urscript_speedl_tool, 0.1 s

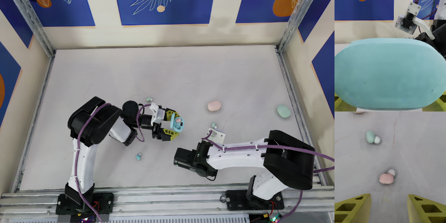R 167 906 374, 34 66 67, 92 -7 -39, 37. L 26 852 433, 99 0 -17, -17 -2 -99, 58. Camera 959, -1 86 51, 100 2 0

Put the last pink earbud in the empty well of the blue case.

speedl(in_tool([-0.020, 0.005, 0.044, -0.02, 0.09, 0.00]), a=5) # right
rq_move(152) # right
speedl(in_tool([0.000, 0.000, 0.000, 0.00, 0.00, 0.00]), a=5) # left
rq_move(126) # left
